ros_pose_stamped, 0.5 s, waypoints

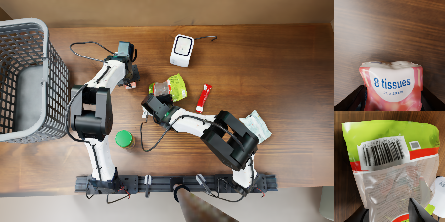R 358 36 29, 69 -3 -72, 71 21 67, 37. L 459 206 19, 26 6 -96, 25 -97 1, 50. Camera 26 33 893, 30 0 -95, -1 -100 0
right_pose: {position: {x: 0.3580, y: 0.0356, z: 0.0289}, orientation: {x: 0.585, y: 0.719, z: 0.224, w: 0.300}}
right_gripper: {position: 0.0371}
left_pose: {position: {x: 0.4591, y: 0.2063, z: 0.0194}, orientation: {x: -0.983, y: -0.126, z: -0.134, w: 0.014}}
left_gripper: {position: 0.0500}

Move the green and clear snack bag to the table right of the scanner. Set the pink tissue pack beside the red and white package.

right_pose: {position: {x: 0.3545, y: 0.0349, z: 0.0687}, orientation: {x: 0.586, y: 0.710, z: 0.253, w: 0.298}}
right_gripper: {position: 0.0066}
left_pose: {position: {x: 0.4645, y: 0.2061, z: 0.0715}, orientation: {x: -0.974, y: -0.127, z: -0.186, w: 0.005}}
left_gripper: {position: 0.0324}
